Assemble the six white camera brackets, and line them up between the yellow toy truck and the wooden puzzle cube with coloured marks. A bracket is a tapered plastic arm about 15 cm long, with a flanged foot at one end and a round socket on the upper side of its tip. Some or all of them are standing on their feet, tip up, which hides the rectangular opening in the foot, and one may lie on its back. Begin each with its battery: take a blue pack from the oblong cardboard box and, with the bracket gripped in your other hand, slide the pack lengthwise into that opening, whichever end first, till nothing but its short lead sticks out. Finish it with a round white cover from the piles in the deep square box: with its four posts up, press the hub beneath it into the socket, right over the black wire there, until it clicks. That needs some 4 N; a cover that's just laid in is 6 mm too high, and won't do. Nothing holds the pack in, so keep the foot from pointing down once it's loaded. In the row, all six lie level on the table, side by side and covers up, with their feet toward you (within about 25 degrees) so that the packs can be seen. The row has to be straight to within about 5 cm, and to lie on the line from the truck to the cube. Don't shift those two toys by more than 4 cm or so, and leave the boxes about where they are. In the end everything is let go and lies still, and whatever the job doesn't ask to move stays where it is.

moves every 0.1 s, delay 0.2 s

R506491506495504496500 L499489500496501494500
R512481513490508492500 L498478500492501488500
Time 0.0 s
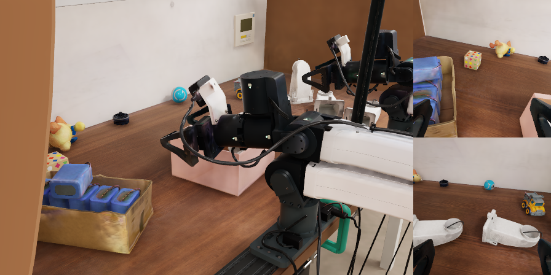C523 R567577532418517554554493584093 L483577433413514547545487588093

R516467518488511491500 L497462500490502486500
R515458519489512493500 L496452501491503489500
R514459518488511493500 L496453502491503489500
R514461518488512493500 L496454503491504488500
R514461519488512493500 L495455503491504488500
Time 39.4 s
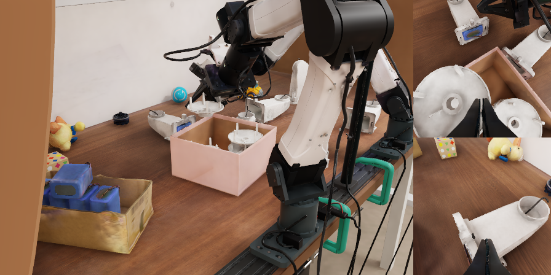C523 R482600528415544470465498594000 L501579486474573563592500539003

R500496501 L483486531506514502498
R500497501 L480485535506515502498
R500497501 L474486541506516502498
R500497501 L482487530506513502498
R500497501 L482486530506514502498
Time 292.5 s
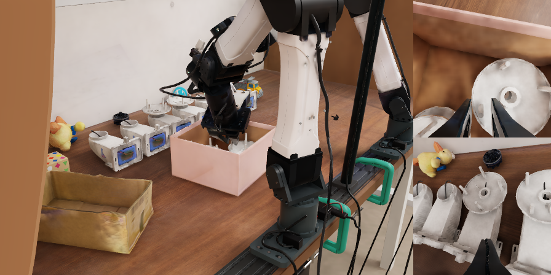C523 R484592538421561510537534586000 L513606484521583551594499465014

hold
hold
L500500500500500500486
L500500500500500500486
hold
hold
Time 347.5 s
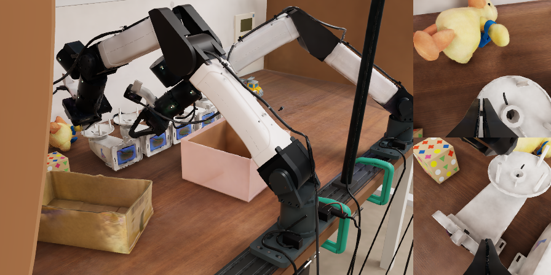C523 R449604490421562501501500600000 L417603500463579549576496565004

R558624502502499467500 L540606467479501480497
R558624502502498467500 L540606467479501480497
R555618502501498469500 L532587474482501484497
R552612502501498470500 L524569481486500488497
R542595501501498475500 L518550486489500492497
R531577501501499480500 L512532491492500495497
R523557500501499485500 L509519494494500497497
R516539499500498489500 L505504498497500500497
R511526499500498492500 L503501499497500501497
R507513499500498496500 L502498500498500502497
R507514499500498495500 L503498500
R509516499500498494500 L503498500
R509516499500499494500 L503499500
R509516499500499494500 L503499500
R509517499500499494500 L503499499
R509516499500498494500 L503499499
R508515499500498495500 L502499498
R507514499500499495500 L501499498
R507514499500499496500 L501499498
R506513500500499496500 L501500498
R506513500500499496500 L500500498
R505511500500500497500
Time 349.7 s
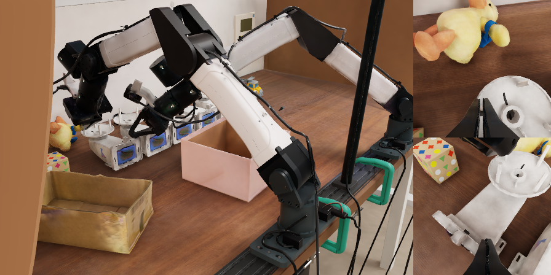C523 R449604490422562500500500600000 L418602500461579548576498565004

R505511501
R505511501
R504511501
R504511501
R504511501
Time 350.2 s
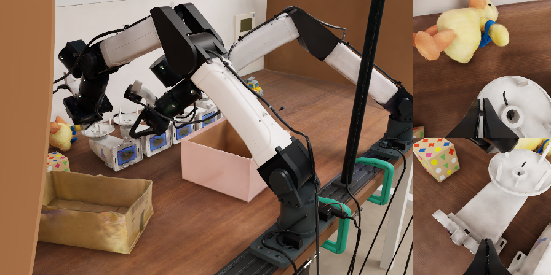C523 R450604490422563500500500600000 L418602500461579548576498565004

R504511501
R504511501
R504510501
R504510501
R504511501
R502505501500500499500 L501501500500501499520
R501499500500500500500 L500501500500501499520
R500485500500500503500 L500492501501501501513
R498472501500500505500 L501483503503501501500
R510464498500502503514 L503473503504501502500
R520455495499504502507 L504463502505501503500
R529453492499506501505 L509459502507501502500
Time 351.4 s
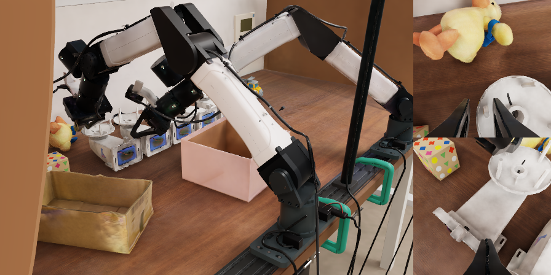C523 R452604490424564500500500600004 L417602499460579546576501565023

R527445490498508504500 L514456501509501502500
R522430491498510507500 L517457502511502501500
R505424496498509512500 L512465504510501501500
R492430498498507515500 L509472506509502499500
R500439499498508512506 L515478509513502498492
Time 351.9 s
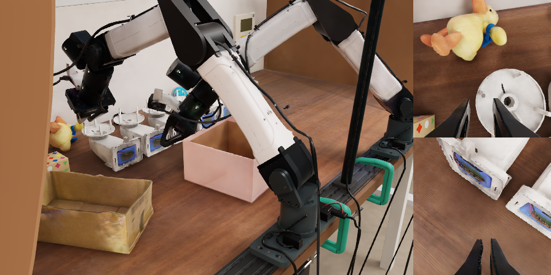C523 R470606486438578503504500600008 L420595497457577548576501566023

R516443497499509508506 L523480511517502497492
R522437493498510507500 L530479512520502496500
R509434492498508511500 L524476512517502496500
R508436493498509512506 L525477512518502495494
R514441496498510509506 L527477514520503496494
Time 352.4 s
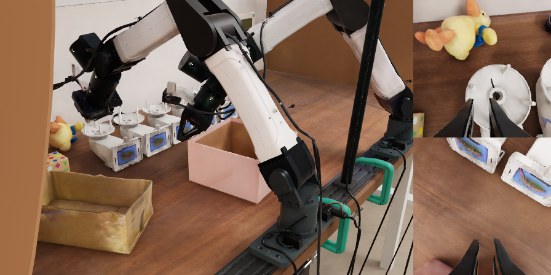C523 R482602484445583507510499599014 L425595496457571556575493566015

R522442495498511507500 L533480514521504495500
R510443494498509510500 L528480514517504495500
R511446493497509510505 L530480515517504494500
R516449493497510508505 L530479515519504495500
R523448492497511507500 L534479515520504495500
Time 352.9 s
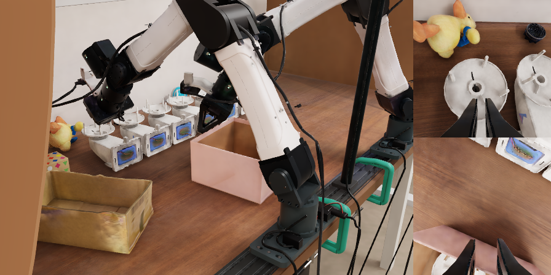C523 R494597482452587512518497598022 L432595497457562566574482565009

R512451491497508509500 L528480513516505494500
R501462493497508512500 L533482514519505494492
R500473497497508512500 L538480515524505495492
R496484498498507512500 L535483513519505493500
R488485497498505515500 L526486510511505492500
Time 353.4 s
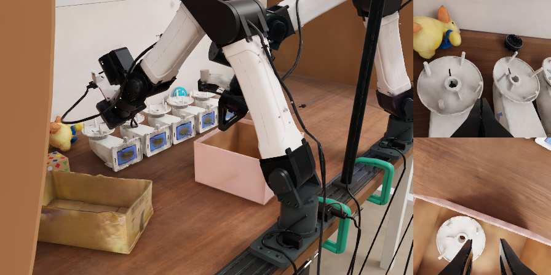C523 R508597479463592515525494597024 L440594499456546577574469560000

R481483498498504516500 L514482509508505495500
R481477499498503515500 L510478508508505498500
R479476498498503515500 L509478509507505499500
R478476498498503514500 L509479508506505499500
R479478498499503514500 L508483507505504500500
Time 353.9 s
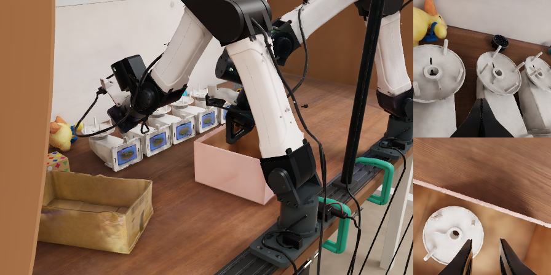C523 R510604479463591515527495596024 L445595500460544580572461558000

R479479498499503513500 L506489505503503500500
R480480498499503513500 L503496503
R479481498499502513500
R479483498499502512500
R479482498499502511500
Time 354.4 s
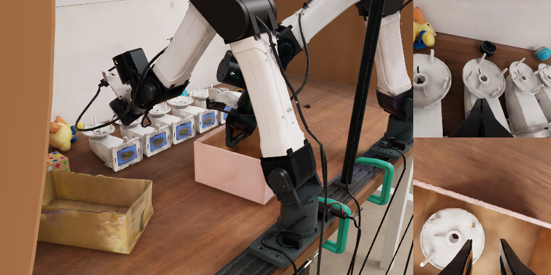C523 R510607479461591515528496596024 L447590502463541584574458553000

R479480498499502511500
R479478498499502512500
R478476497499502512500
R479475497499502512500
R478474497499502512500
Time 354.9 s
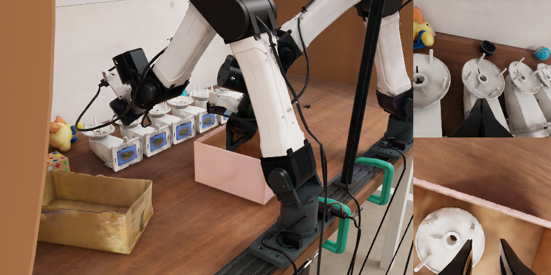C523 R510609479461591515528496596024 L447590502463540584574458553000

R478474497499502512500
R482476498499502510500
R485478498499502509500
R488480497499501507500
R492484498499501505500
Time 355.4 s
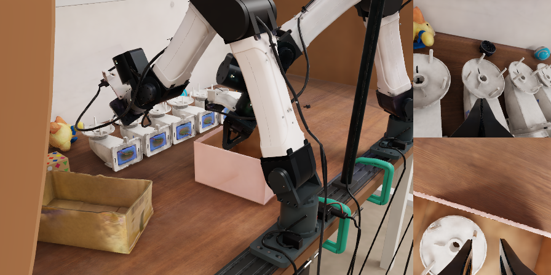C523 R507606479456589516529498596024 L447590502463540584574458553000

R495487498499500504500
R498492500
R499497500
hold
hold
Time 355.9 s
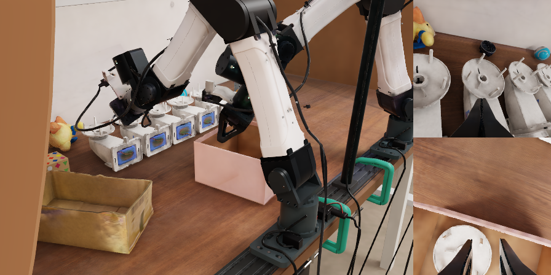C523 R505602479452586515530500595024 L447590502463540584574458553000

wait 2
R501502500
R501502500
R501502500
R501502500
hold
R501502500
R505503498500507499500
R509504496499514498500
R513505494499520498500
R510505494499524500500
R509508495499526500500
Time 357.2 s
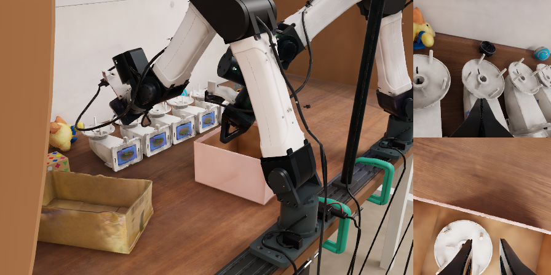C523 R508602477455587518537500593024 L446590502463540584574458553000

R510511497499527499500
R510512497499527499500
R509510497499527500500
R509510496500527500500
R509511496500527501500
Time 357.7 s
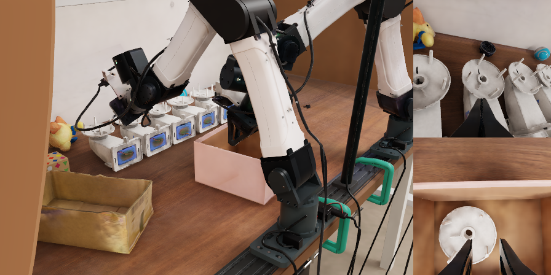C523 R513603474464589529563500578024 L446590502463540584574458553000

R507517497500522501500
R504522499500517501500
R503523502501512500500
R503521502502508499500
R503519502503504499500
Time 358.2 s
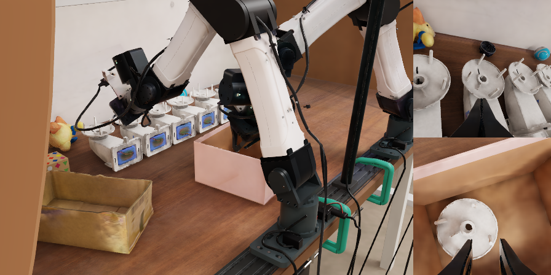C523 R516607472471589534580502561024 L446590502463540584574458553000

R503519503503502498500
R504521504504501497500
R506521505504501496500
R507523506504501496500
R507524506504501496500
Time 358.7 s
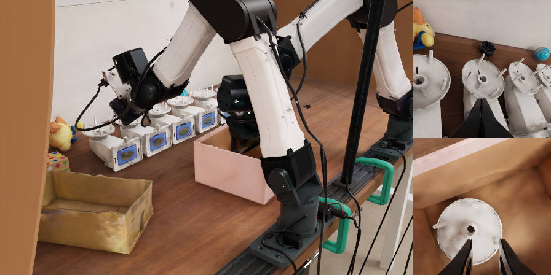C523 R515609472470589534581504558024 L446590502463540584574458553000

R508522506504501496500
R508520506505501495500
R508517506504501495500
R508517505504501495500
R508517505504501495500
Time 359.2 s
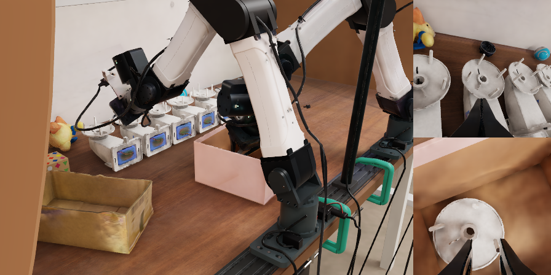C523 R515610472470589535581505558024 L446590502463540584574458553000

R508517505504501495500
R507516504503501496500
R505514501501500497500
R504511498
R503508497
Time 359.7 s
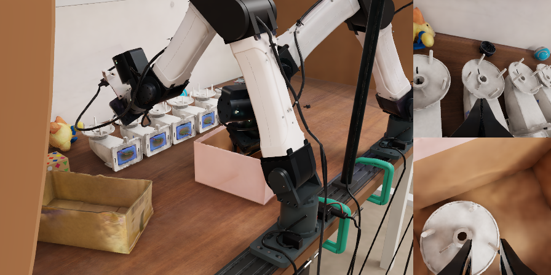C523 R517613474472588540582500557025 L446590502463540584574458553000

R502500498
R499496499
R499495500
R499495500
R498495500
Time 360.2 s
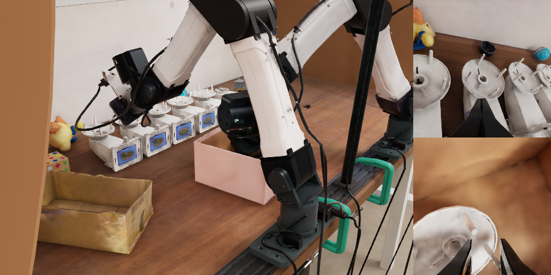C523 R518616473475589538582498558025 L446590502463540584574458553000

R498495500
R498495500
R498495500
R498496500
R499496500
R498493499
R496490499
R495488499
R492486497
R491484497
R491485497
R494488498
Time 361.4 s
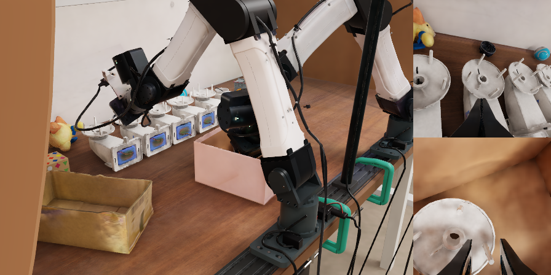C523 R517614473475589538582499558025 L446590502463540584574458553000

R494491498
R495491499
R495491499
R495492499
R495492499
R496493499
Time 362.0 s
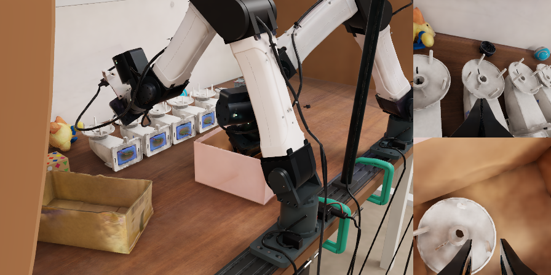C523 R516613472474589538582499558025 L446590502463540584574458553000

R498495500
R498497500
hold
hold
hold
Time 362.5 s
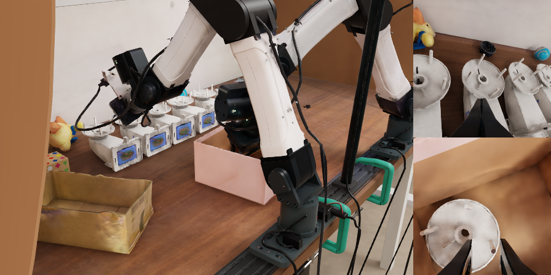C523 R515611472473589538582500558025 L446590502463540584574458553000

hold
R502501501499501502500
R503502502498501504500
R506505503
R508509504500500499500
R508512504501500497500
R507514503501500496500
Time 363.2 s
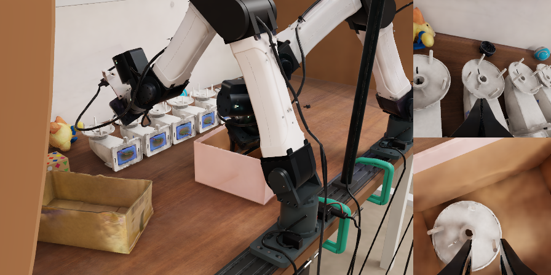C523 R515610472470588536582504558025 L446590502463540584574458553000

R507515503501501496500
R508516504502501496500
R508518504502500496500
R508519504502500495500
R508519504502500495500
R508519504502501495500
R508519504502501495500
R508519504502500495500
R507519503502500495500
R508518503502500495500
R506513503501500497500
R503506501
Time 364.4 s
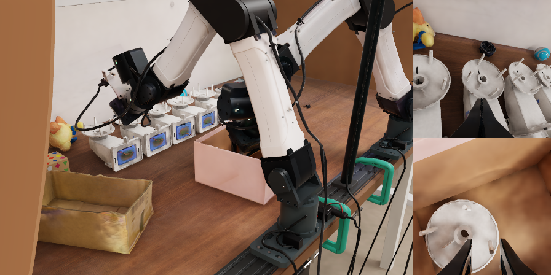C523 R516613473473588538582501558025 L446590502463540584574458553000

hold
hold
hold
R499500499500500500490
R499500499500500500490
R499500499500500500481
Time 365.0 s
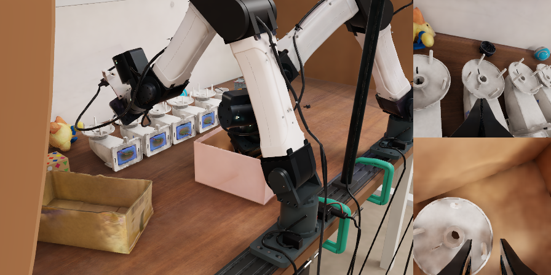C523 R517614473473589538582500558019 L446590502463540584574458553000

R499500499500500500485
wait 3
R499490499499500501498
R500481499498500502498
R505470501499500502498
R511459504499500501498
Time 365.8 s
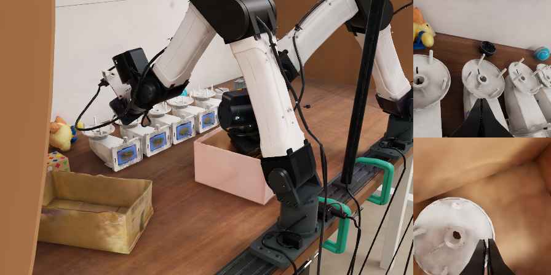C523 R517615473474589538582499558003 L446590502463540584574458553000

R511448505498500503498
R510442505497500506498
R505452503496500507498
R504453504497500506498
R506452507498500504498
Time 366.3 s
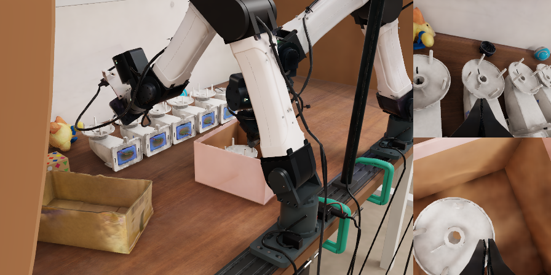C523 R523602476476589539582497558003 L446590502463540584574458553000

R503453507497500505498
R500447507496500507498
R503444510497500506498
R502450511497500505498
R499459522497499506498
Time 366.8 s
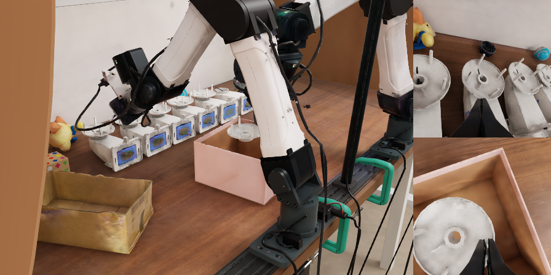C523 R527589478478589540582495557003 L446590502463540584574458553000

R498467533498499505498
R500474535499498503498
R502482538500497502498
R502490539500496501498
R502493544500496501498
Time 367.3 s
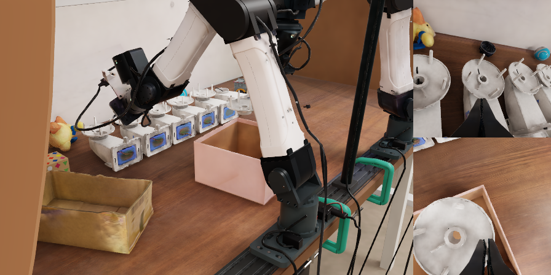C523 R526579489475589539583499556003 L446590502463540584574458553000

R503492533500495501498
R504491532500494500498 L511500510500502501500
R502491535500494501498 L521501520499503503500
R502492542500495501498 L530502528499504504500
R504492532500495501498 L523502521499502503500
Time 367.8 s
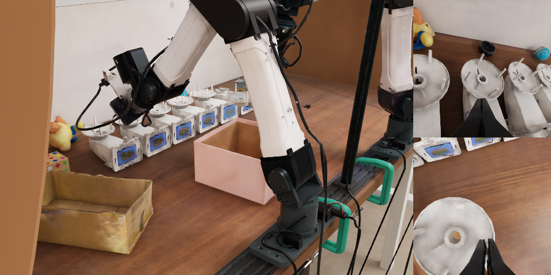C523 R525580505474589538583500556003 L449590504463541584575459552000

R504492530500495501498 L522504517498501503500
R502492533500494501498 L523506518498501503500
R502492541500495501498 L528506523498501504500
R503492531501495501498 L522507517498501503500
R503492529501494501498 L521509516497500503500
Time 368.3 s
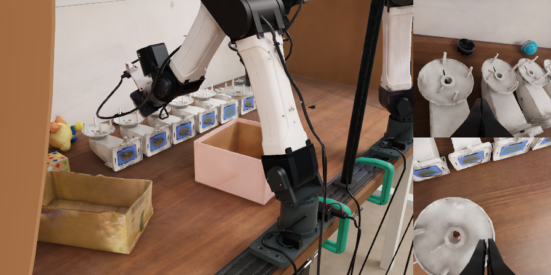C523 R525580521474589538582500557003 L461589516467539586580464547000

R501493532500494502498 L521510518497500504500
R501493540500495502498 L526510523497501504500
R503494530500495501498 L520510519498501503500
R501495528500494500498 L518509520498501504500
R498495532500494501498 L518507523498501505500
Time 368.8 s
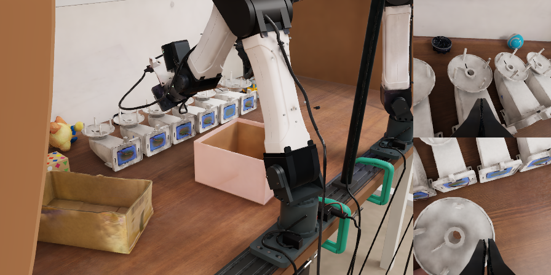C523 R525580536473588539582500557003 L472590524469540586584468545000

R496496540500495501498 L524506528498502505500
R494494531501495502498 L519506521498501504500
R492492530501494502498 L518508520498501504500
R492491533501494503498 L519509521497501505500
R492491542501495503498 L525510526497502505500
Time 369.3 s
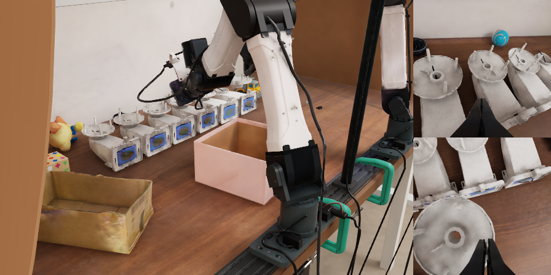C523 R525582548474589537581499559003 L481589533470538587587473542000

R494492532501496503498 L520510520497501504500
R493491531501495503498 L519511519496501504500
R492491534501495503498 L520512521496500504500
R491491542501495503498 L525511526496501505500
R494492532501495503498 L520512520497501504500
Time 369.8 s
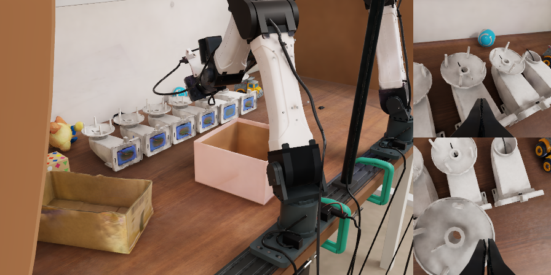C523 R524582563473589537580499560003 L491589543471538588589478539000

R494492531501495503498 L519512519497501504500
R492490534501494503498 L520512521496501505500
R492490543501495503498 L525512526496502505500
R496493532501496502498 L521511520497502504500
R496494530501495502498 L521512519497501504500
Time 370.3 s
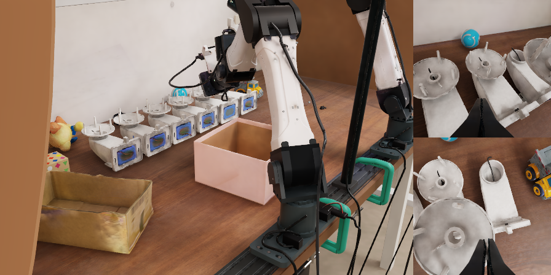C523 R522582579471588537579500561003 L502589553472538588592484536000

R495493533501495502498 L521513521496501505500
R494492541501495503498 L526512526496502506500
R498494531501496502498 L521513519496502505500
R496500525501496502498 L521513520497501505500
R492504520500495502498 L520514521497501505500
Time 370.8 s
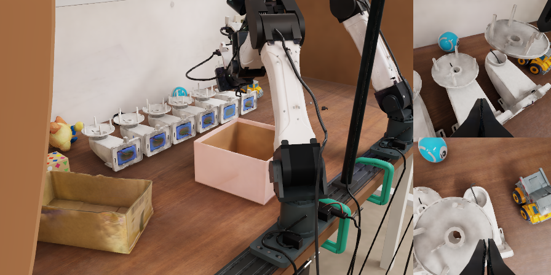C523 R522584594471588538579499561003 L513590562475538589594490531000

R490507520500496502498 L522515523497501505500
R494506516500496502498 L520515517496501504500
R496507513500497502498 L513518512497501503500
R495504511501497503498 L507519509498500502500
R493503510502498503498 L504522507497499502500
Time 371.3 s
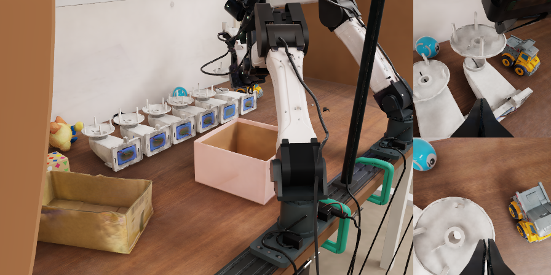C523 R520590600471589536577499563003 L522591570475538589596494529000

R493502508501498503498 L505522506497499502500
R494502507501498503498 L506520505
R494500507501498503498 L506518504
R495498507502498503498 L505518504
R495499507501498503498 L505519504
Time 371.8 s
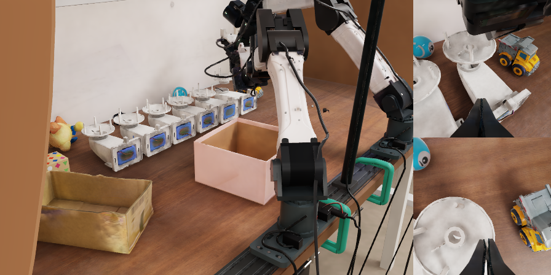C523 R518595602471589536577499564003 L523594573474538589596496529000

R495500507501498503498 L505520504
R496499506501498503498 L504519502
R496495506501498503498 L503517501
R498492505501498503498 L502515500
R498492504501498503498 L501514500
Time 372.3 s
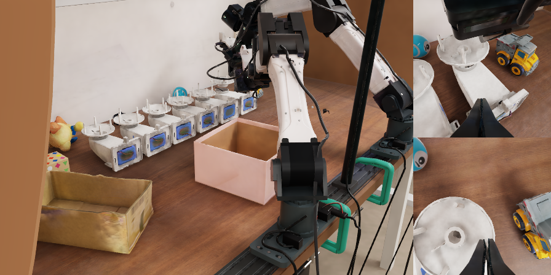C523 R517598603471588536577499564003 L525595574474538589596496529000

R498492504501498503498 L501514500
R498492504501498503498 L502514500
R499492504 L502513499
R499492503 L501508499
R498493502 L500503500
R498494501
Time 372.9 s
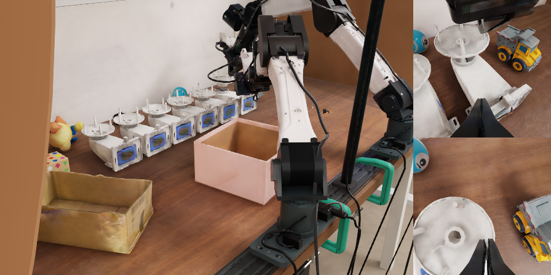C523 R517597604469588536576501565003 L525599574474540588596497530000

R498495500
R499496500
R500496500
R500496500
R500497500
R500497500
R500497500
R500497500
R500497500
R500497500
R500497500
R500497500
R500497499
R499504500500500499498 L501500503500501500500
R498511501499500498498 L502501506
R498514500498500498498 L502502505
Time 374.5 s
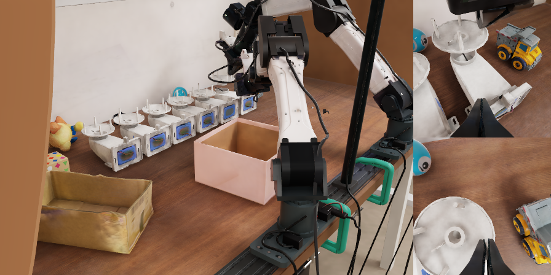C523 R517597604468588536576501565003 L525599575474540588595497530000

R499520499497500497498 L502504502
R502527497495500495498 L502506500499502500500
R502530496495500495498 L502506500
R502531496495500495498 L502507500
R502531496495500495498 L502508500499502499500
